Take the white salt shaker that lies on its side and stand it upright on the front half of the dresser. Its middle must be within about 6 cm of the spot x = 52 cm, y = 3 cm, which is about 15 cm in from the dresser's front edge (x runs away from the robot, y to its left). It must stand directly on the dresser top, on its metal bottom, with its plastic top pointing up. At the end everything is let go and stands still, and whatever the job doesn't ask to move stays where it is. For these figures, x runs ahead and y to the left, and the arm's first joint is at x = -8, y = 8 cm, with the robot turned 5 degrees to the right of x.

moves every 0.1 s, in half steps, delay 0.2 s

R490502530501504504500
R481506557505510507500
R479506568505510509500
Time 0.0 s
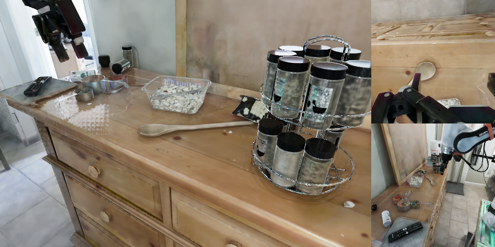C529 R438536387525597493426524563087e338444309

R476506582504512511500
R474506589503514514500
R472508596504518516500
R479506574503514514500
R478506577501514515500
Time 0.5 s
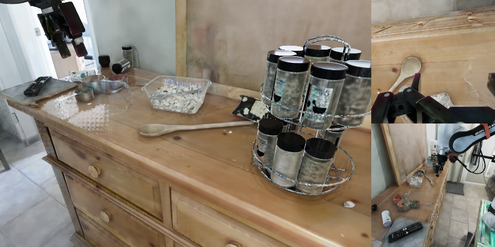C529 R434537398521598496429518568087e343443313

R477506579501516515500
R472506590502518516500
R476504573501514515500
R475506576501514515500
R475508580501516515500
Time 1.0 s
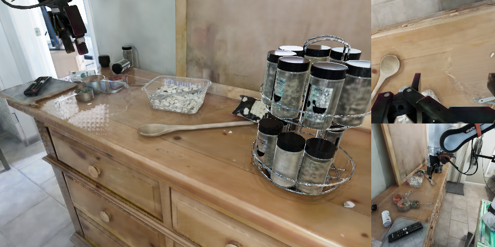C529 R429539413514599497434512574087e350442321

R470508591502518516500
R475506574501514515500
R476508578499514515500
R475508580499514515500
R470508591500516517500
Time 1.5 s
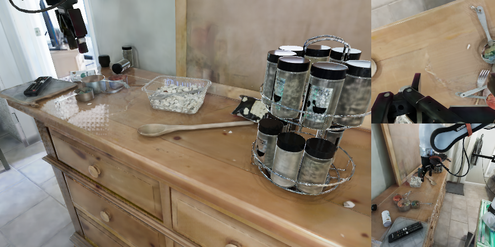C529 R425541427508600499439505579087e357443329

R475508574499514515500
R476510578499514515500
R475512580499516515500
R470512591500518517500
R475508574499514515500
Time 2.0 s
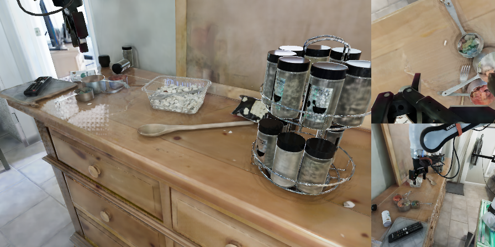C529 R420543440501600500445500584087e364446337

R473510576499514515500
R475512580499516515500
R470514591498516518500
R475512574498514516500
R476516578498514516500
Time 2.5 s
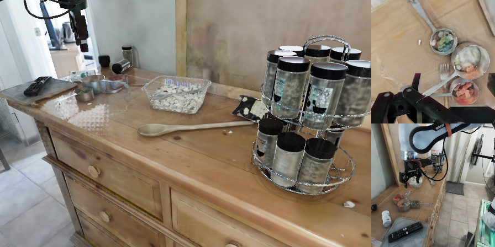C529 R416545454494600502452495588087e370450346

R476518582498516516500
R472518590498516518500
R475514574498514516500
R473518576498514516500
R475520580498514516500
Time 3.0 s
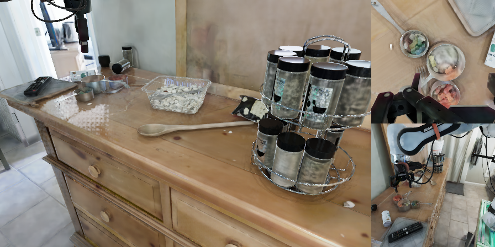C529 R411548468487599503460492591087e376456356

R472522590498516518500
R476518573498514516500
R475526576496514517500
R475528576496514517500
R476528578496514517500
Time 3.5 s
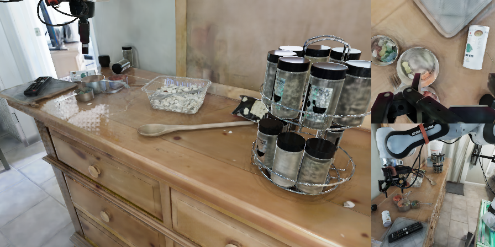C529 R407552481480598505468489594087e380465366

R478528571497512514500
R480528561497512514500
R485524551496510512500
R488520541498510511500
R491516533497508510500
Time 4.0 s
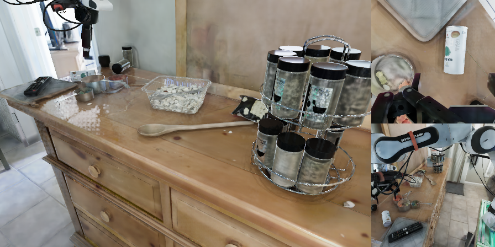C529 R403558493474597506475488596087e383475375

R490512525497506510500
R491510521497506508500
R490508519497506508500
R488508519497506508500
R487510518497506508500
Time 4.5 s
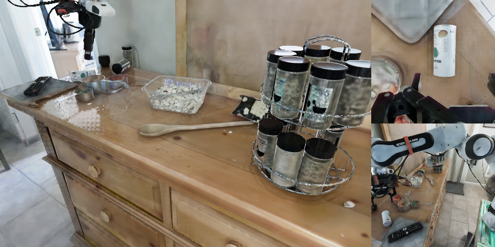C529 R402561498471596506478487597087e384482380

R490508512496504506500
R492504507498504505500
R495502504
R496498501
R496498500
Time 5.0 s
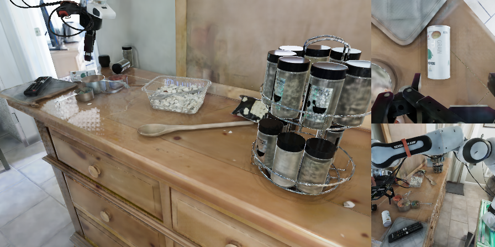C529 R401563501470595507480487597087e384486382

R496498500
R495500498
hold
hold
hold
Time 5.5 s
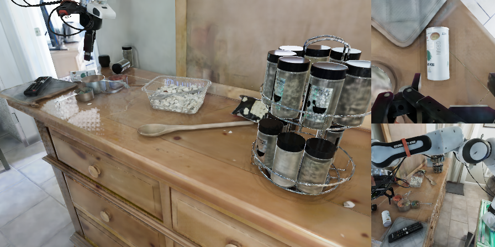C529 R401562501469595507482487597087e384486382

hold
hold
hold
R495520493499498503475
R490540485498496505475
R490560485498496507478
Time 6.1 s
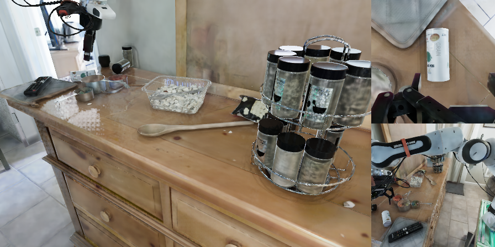C529 R400562501468595506482487598086e384487382

R492572486498494507488
R498572490502494506500
R503566497503496503500
R506556498504496500500
R506546498506496500500
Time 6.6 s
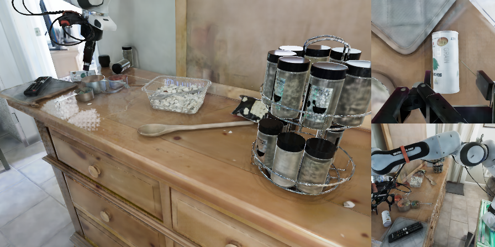C529 R398572499464593503481490598063e385490384

R506534498506496500500
R507528497506496498500
R507518497506496498460
R507512497506496498460
R507508497506496498460
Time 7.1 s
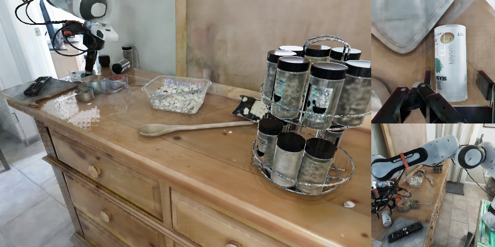C529 R398580499463593502481490598061e386493385

R507506497506496498460
R507506497506498498460
R507506497506498498460
R507506495506498498460
R505506492
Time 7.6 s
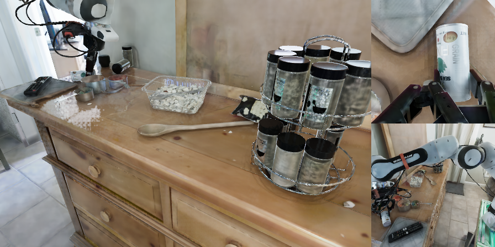C529 R398580499464593503481489598041e386493385

R503506492
R503506490
R503506492
R503480490
R504454488
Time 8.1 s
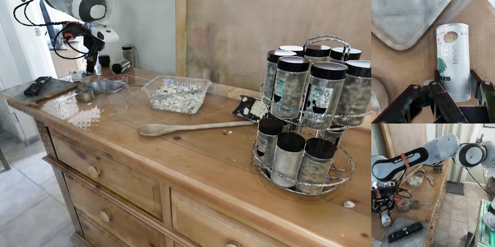C529 R398580500464593506480487597041e386491383

R508420476507492495490
R508388465518486491490
R510374441529480487490
R507372416535478485490
R497406420524482489490
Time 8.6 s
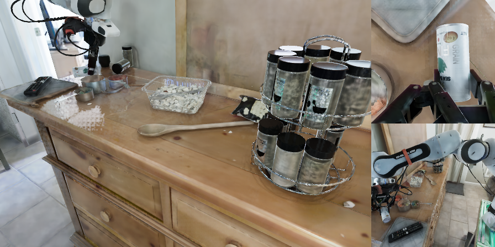C529 R402573499467594510476481595041e386485380

R487444428510490492490
R478476455501494497490
R476488481
R478488500
R483482506
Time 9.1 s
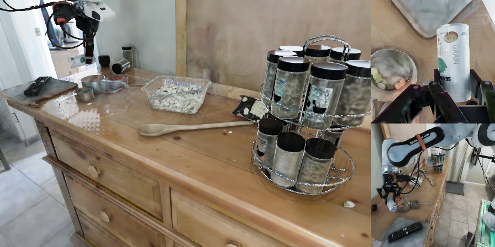C529 R404561489472594519467472590041e384467366

R488478509
R494480507
R500484504
R501492502
hold
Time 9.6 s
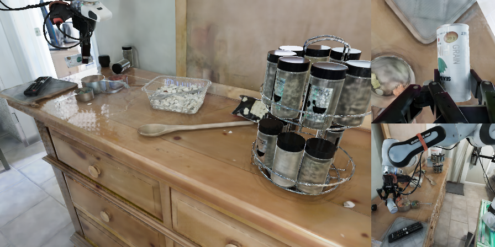C529 R402560489472594520466471590041e383466366

hold
hold
hold
hold
hold
R501502504
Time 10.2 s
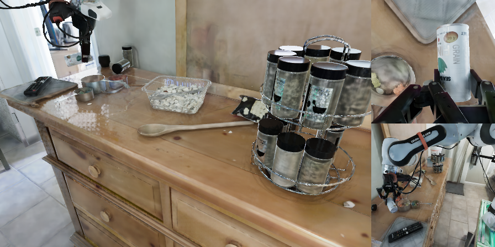C529 R402559489471594520467471590041e383466365

R502502506
R502502506
R502504506
R501504504
R501504502
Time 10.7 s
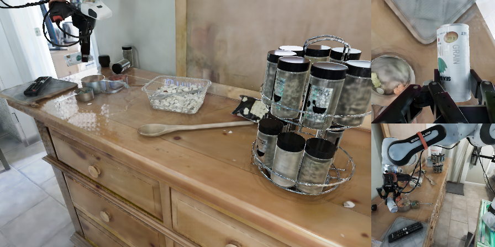C529 R402559489471594519466471590041e383466365

hold
hold
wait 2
R516484479510496492490
R531470458518490487490
R537466450522488485490
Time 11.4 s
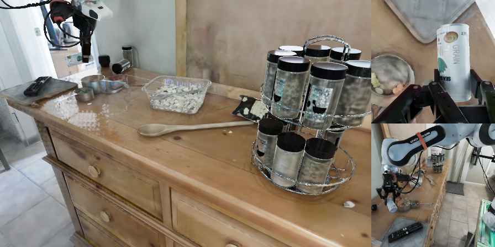C529 R402559489471594519467471590041e383466365

R545460427527486481490
R548460411529484476490
R542464409529484474490
R543468400528484472490
R546470395529484470490
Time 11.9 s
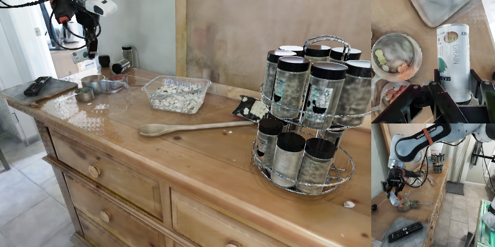C529 R410554484475592531458461582041e382460357

R543476398527486470490
R547478394527486469490
R549480393526486467490
R547482399524488467490
R551482397523488465490
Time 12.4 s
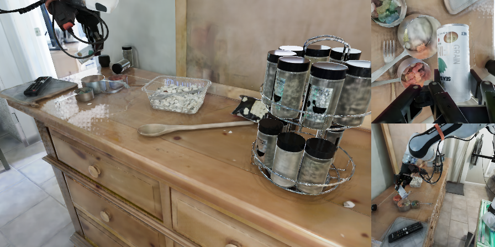C529 R419548472483587546445453569040e376451345

R554482394524488463490
R551484399523490464490
R554488396522490462490
R556490393522490462490
R553492398520492462490
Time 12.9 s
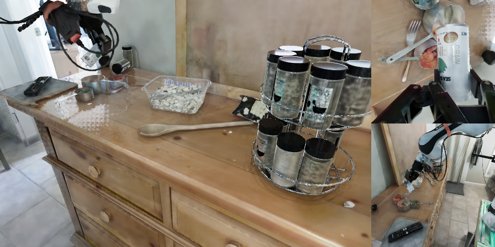C529 R429545459491580560432451555040e368446337

R558494394519492461490
R562496393519492459490
R557496397517492461490
R558502394517494461490
R554504394517492461490
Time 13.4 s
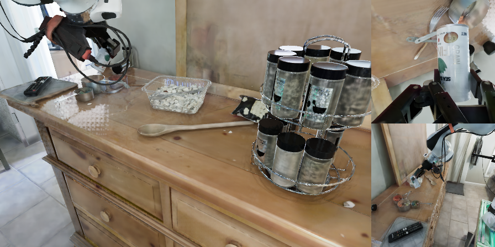C529 R439544446500569572420457542040e363444332

R548504401516492464490
R548510401516492464490
R548516401518492463490
R542518407517492466490
R540532408516492464490
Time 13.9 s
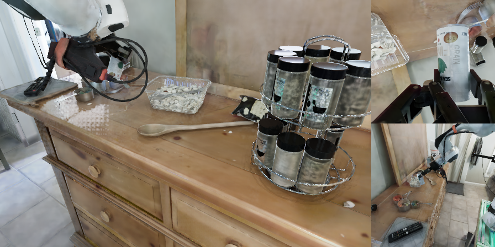C529 R451545433510558581411469533040e363444329

R539546412518494463490
R535554423517494466490
R529570435515496466490
R521576449512496470490
R515574460509498473490
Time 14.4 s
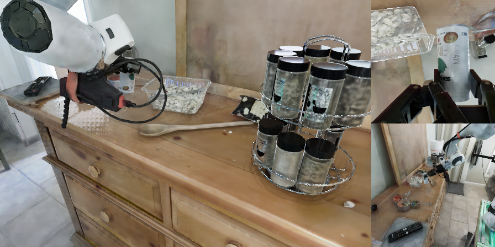C529 R459550420516543589405484525040e368445327

R509566467509498477490
R505548473504500483490
R502540476500500489490
R498534479497500493490
R497528482
